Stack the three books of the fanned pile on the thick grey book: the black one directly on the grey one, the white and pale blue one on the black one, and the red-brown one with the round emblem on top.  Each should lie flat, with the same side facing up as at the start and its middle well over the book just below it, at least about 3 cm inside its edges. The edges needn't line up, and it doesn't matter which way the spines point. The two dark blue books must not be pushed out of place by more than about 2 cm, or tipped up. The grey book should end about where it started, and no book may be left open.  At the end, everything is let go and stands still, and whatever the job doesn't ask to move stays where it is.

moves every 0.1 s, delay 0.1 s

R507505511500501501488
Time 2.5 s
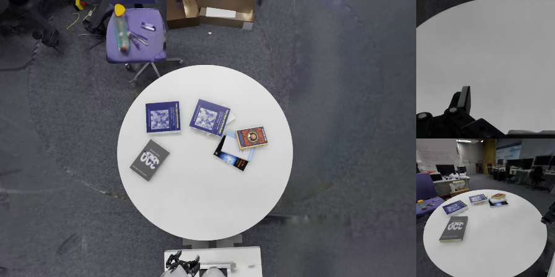C584 R476720133533594509406532509087e499626020

R513510521500502502488
R521515533500502503483
R526519541499503503492
R529521544498502504493
R522518535497501503500
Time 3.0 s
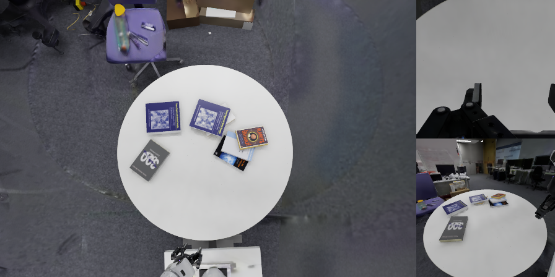C584 R481724141531595510405530512067e496623026

R520516536497501503494
R519515539498501503494
R522515544499501503500
R519512537499500503500
R520514539498501503493
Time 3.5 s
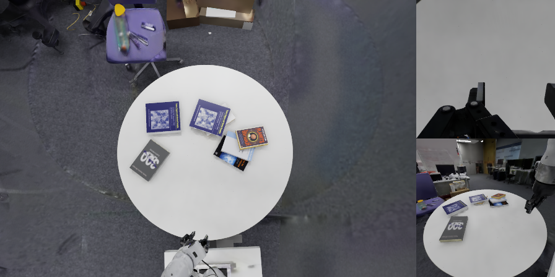C584 R489730152527596507405526516061e493617040

R520515541498501504493
R523516545499501504495
R520514539499500503500
R521515540498501504492
R521516541498501504492
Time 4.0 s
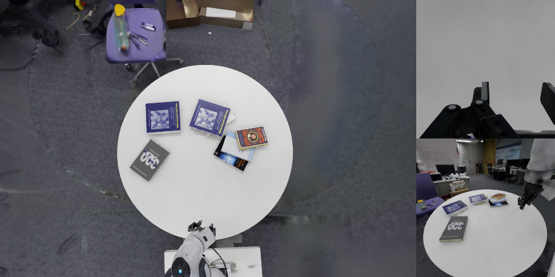C584 R496735163523597506404522519053e494614056

R524517546499502505495
R521514539499501504500
R522516540499501504492
R522517542499501504491
R524518546499502505493
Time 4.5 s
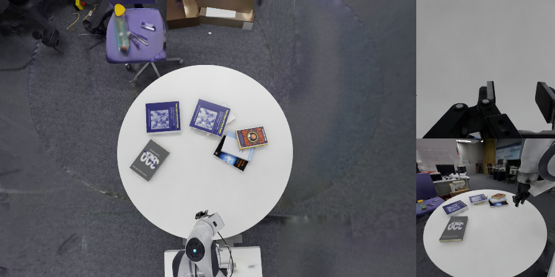C584 R503741175518598504404517522041e499614072

R521515539500501504500
R523517540500501504494
R524518542500501503494
R526519545500501503500
R522515539
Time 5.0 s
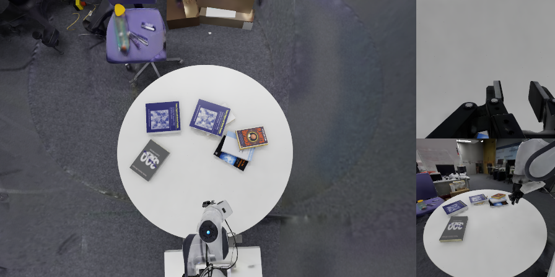C584 R510746186513599502404512527032e504616086

R523517540500500503495
R524518542500500503495
R526519545
R522516538
R523518540500499502495
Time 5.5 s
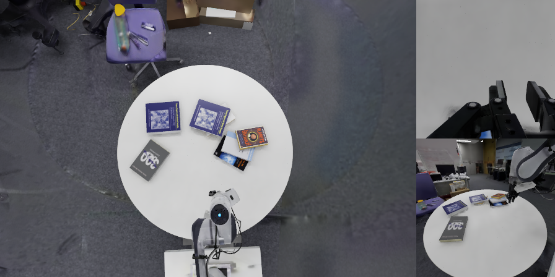C584 R517752198510600501405509529026e510621099

R524519541500500502495
R527520545500500502500
R524516537
R525518538499500502500
R525518538
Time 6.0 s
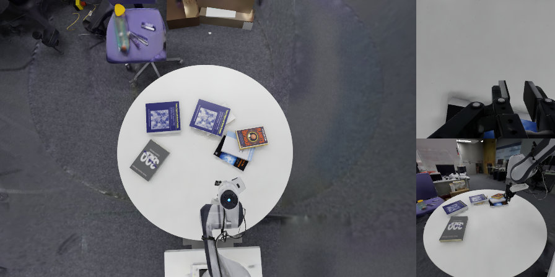C584 R525758210507600502405506531021e515629110

R527519542499500502500
R523515535
R524517536498500502491
R524518537498500502491
R525519539498500503493
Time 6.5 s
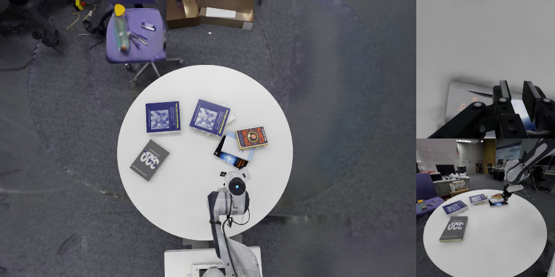C584 R532765222505600502406504533016e520638119

R522516535
R520517531499500503487
R516515528499500503487
R514513524499500503490
R512511521
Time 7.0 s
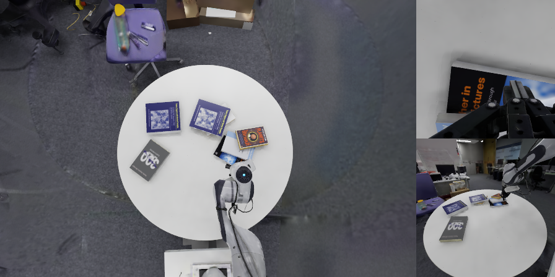C584 R539771232503600501406503534000e524648127

R510509518
R509507515499500502500
R508505513
R508504512
R507504511499500502500
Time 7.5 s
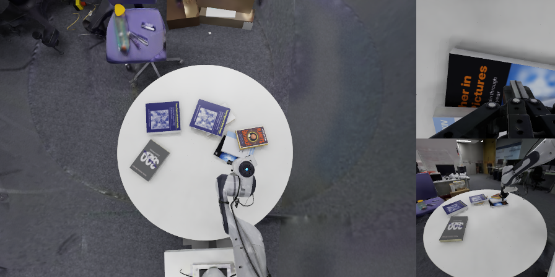C584 R541775237502600501406502535000e526654131

R507504511
R506503508
R505501506
R504499504
R503498503
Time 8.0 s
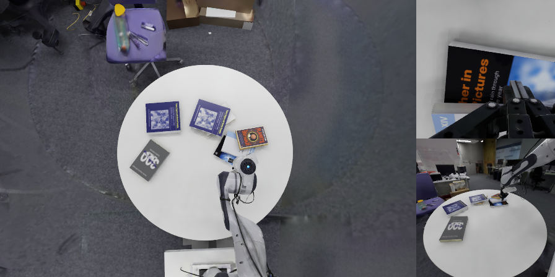C584 R543777239502600501407501536000e527658132

R503497502
R502498502
R502499501
hold
hold
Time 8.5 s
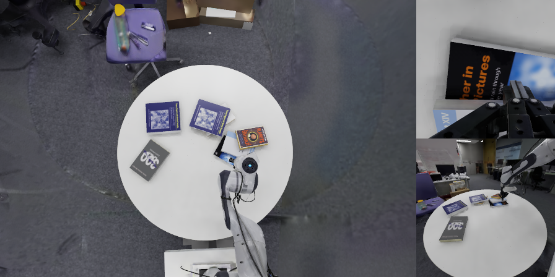C584 R544776240500600500406500535000e527659133

hold
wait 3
R501509500
R502516501
R502518501
R502520503
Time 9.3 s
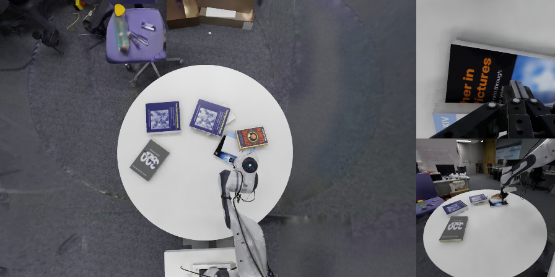C584 R544779239500600499406500535000e527660133

R503518505
R503515506
R503513506
R503511506
R502510506
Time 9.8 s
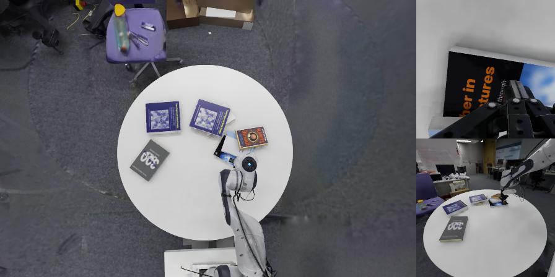C584 R544784238500600498406500535000e528663135

R502510506
R501511506
R501508506
R501506505
R501505505
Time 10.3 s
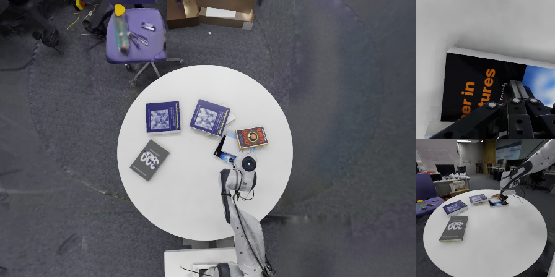C584 R544786239500600498406500535000e528665136

R501505505
R501505505
R501505504
R501505504
R501505502
R501505501
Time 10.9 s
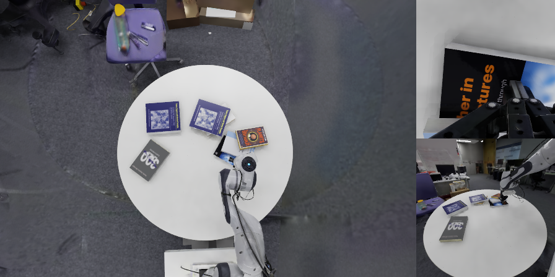C584 R545786240500600500406500535000e528665136

R501505500
R501505500
R501505499
R501505499
R501505499
R501505499
R501505499
R501505499
R500506497
R499506495
R498506491
R497506488
R495506484
R494506480
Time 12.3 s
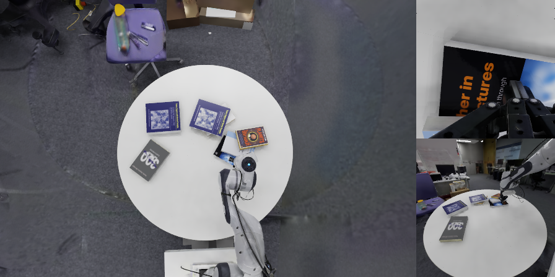C584 R545786240500600501406500535000e528665136

R494506480
R493506477
R492506474
R491506472497500501500
R490506469496500501500
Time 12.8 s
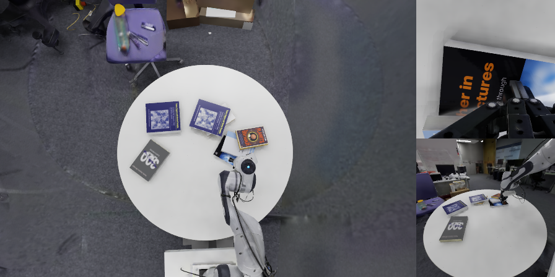C584 R545786240501600504406499535000e527663135

R489506467495500501500
R489506466495500501500
R490507467495500501500
R491507469495501501500
R492507470494501501500
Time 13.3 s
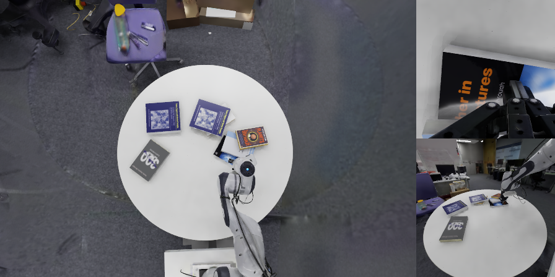C584 R544786239501600505406499534000e527661134

R493507471494501501500
R493507472494501501500
R493507472494501501500
R493507472494501501500
R493507472494501501500
R493507472494501501500
R493507472494501501500
R493507472494501501500
R493507472494501501500
R493507472494501501500
R500500500500500500500
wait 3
R500491501503500499500
R501482502506501498500
R504468509512502495500
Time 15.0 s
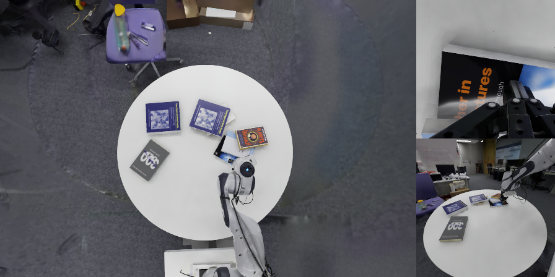C584 R544786240502600508406499534000e527661134

R508454513516503493500
R512450518516504492500
R514452520515505492500
R511462515511505494500
R512472520510505495500
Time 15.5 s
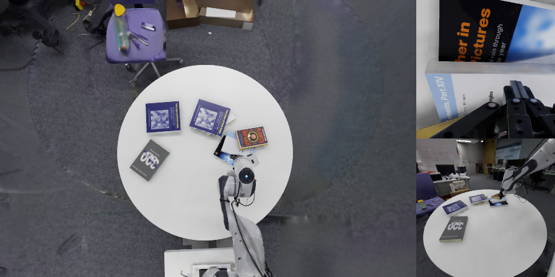C584 R548776251509596527406499534000e526658133

R514479525510505495500
R514482525509504495500
R516487533508504496500
R517491539507504497500
R515494535505504498500
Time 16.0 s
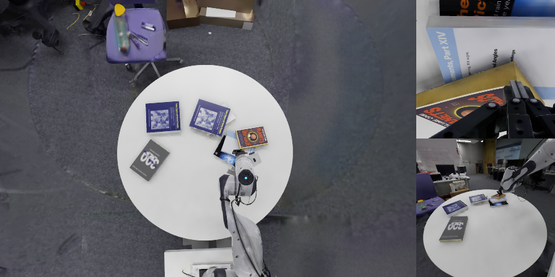C584 R552770260515591538407500536000e525660134

R517496538504504498500
R518498540503503498500
R518501540502503498500
R518503539502503498500
R513508529503502498500
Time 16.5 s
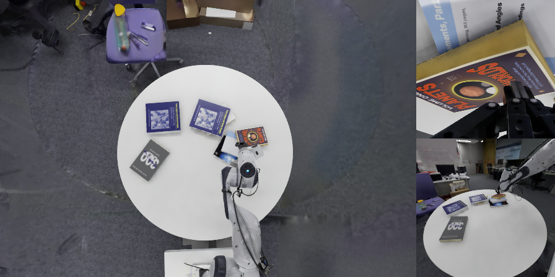C584 R557771272517589543407500538000e526671138

R509512519503502498500
R505511508
R502505502
R501499498
R500498494
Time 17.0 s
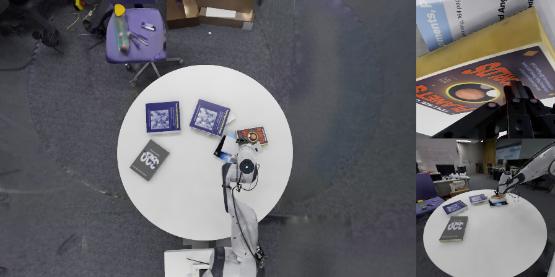C584 R559777277519587546407500538000e526682141

R499499491
R498501488
R497502485
R496503483499503501500
R495504479498503501500
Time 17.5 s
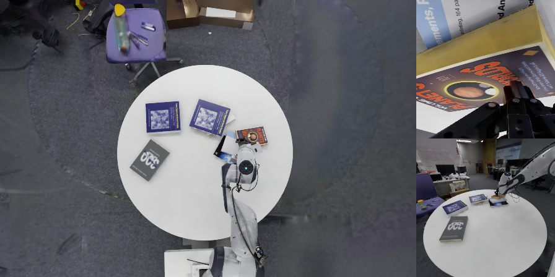C584 R559777278520585548407500537000e525682141

R494506477497503502500
R492506473496503502500
R491505470495504502500
R489505466494504502500
R489505464493504502500
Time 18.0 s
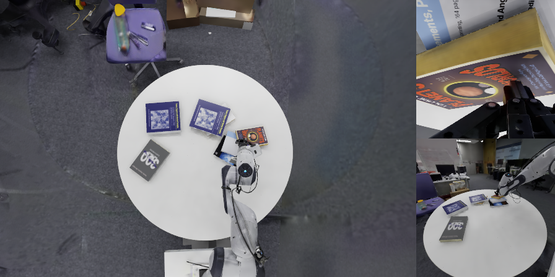C584 R559777277520583551407500537000e525680141

R488506462493504502500
R489506461493504502500
R489507461493503502500
R489507460493503503500
R491508463493504503500
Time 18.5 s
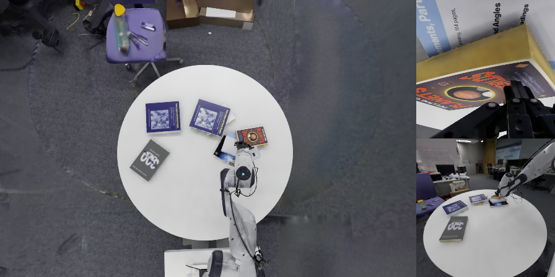C584 R556776273520583551407500537000e523674140

R491509463493504503500
R491509463493504502500
R491509463493504502500
R491510463493504502500
R491510462493504503500
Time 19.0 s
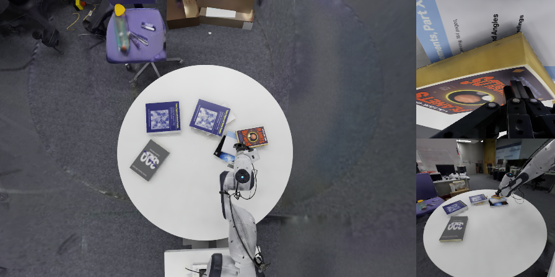C584 R555775271520583552407500537000e523671139

R491510463493504503500
R492511466493504503500
R493511468493503502500
R494511470493503502500
R494511471493503502500
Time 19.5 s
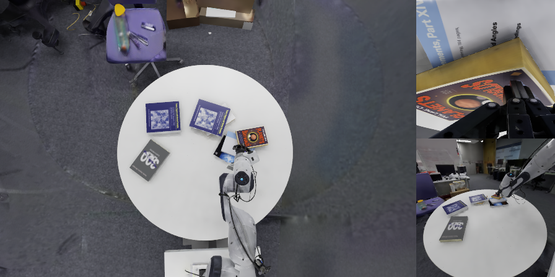C584 R554775268520583551407500537000e522669138

R494511472493504502500
R495511472493504502500
R495511473493504502500
R495511473493504502500
R495511473493504502500
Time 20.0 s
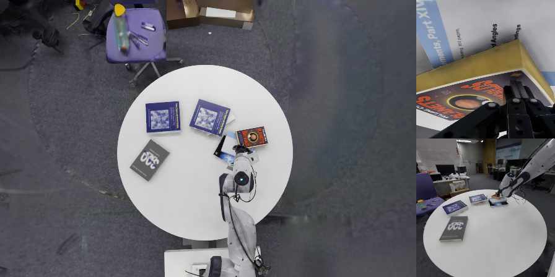C584 R554775268520583551407500537000e522668138

R495511473493504503500
R495511473493504503500
R495511473493503503500
R495511473493503503500
R495511473493503503500
R495511473493503503500
R500500500500500500500
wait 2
R501501498
R501501497
R501501497
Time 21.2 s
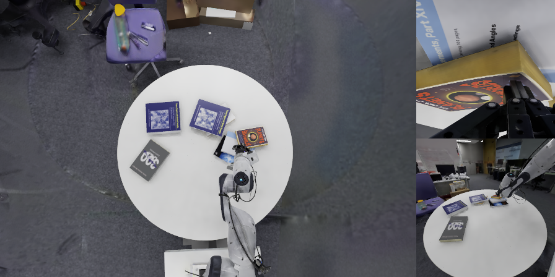C584 R554775269520583552407500536000e522668138

R501497497499500500500
R501492497498499500500
R499489498497493498500
R497487498495488497500
R492484499493482495500
R488481500492477493500
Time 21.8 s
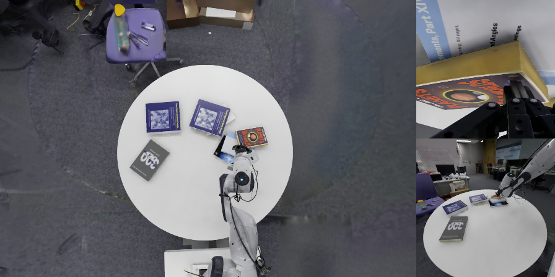C584 R553775269519583552405503530000e524668138

R480479501492475492500
R475478503492473491500
R468479504491473490500
R462481505491473490500
R457483506492473491500
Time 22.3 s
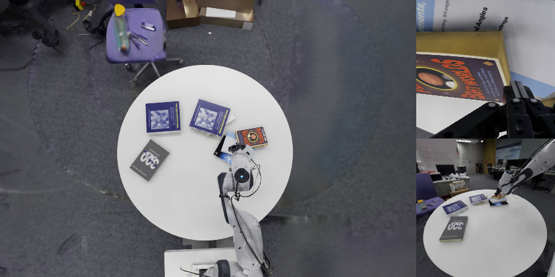C584 R545772270511587549401513499000e527668137

R455485507492474491500
R468487505494481493500
R470490507494480493500
R468493508494478492500
R465497510493475491500
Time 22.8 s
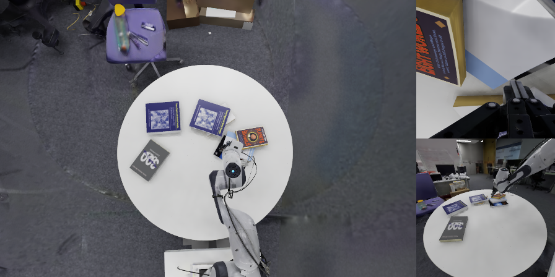C584 R530770272506590543407520471000e525668137

R463500511493473491500
R467503511493473491500
R472505511494472491500
R479507511494472490500
R483509510494472490500
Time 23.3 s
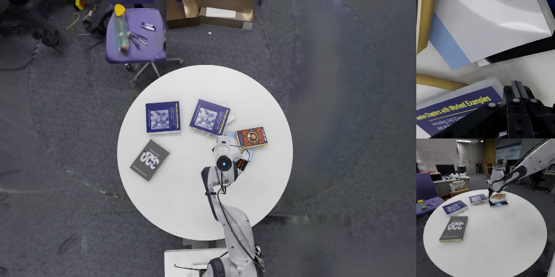C584 R517773273503593536423525441000e522673140

R488509510494474491500
R490509509494476492500
R494510509496483495500
R496510508498488497500
R497508508499492498500
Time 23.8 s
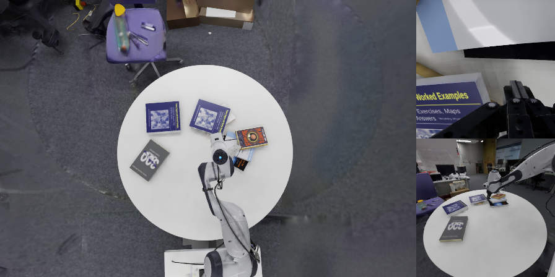C584 R514780274502596529445526421000e520682142

R497506506500495498500
R496502506500496499500
R495500506500497499500
R496499506
R496500505
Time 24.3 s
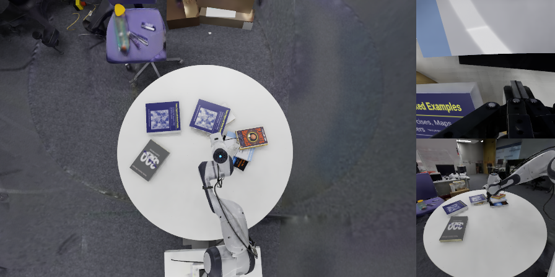C584 R514785274502596529448525419000e519687143

R496500505
R496497505
R496494505
R496492505
R496491505
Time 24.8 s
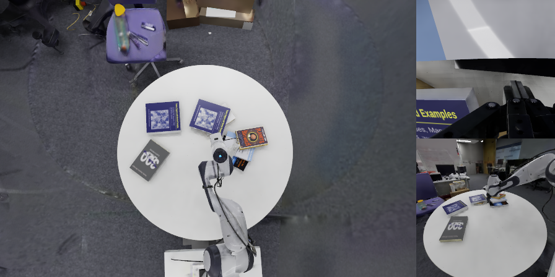C584 R514788275502596528448525419000e519689143

R497490505
R497490505
R497492503
R497495501
R499498500
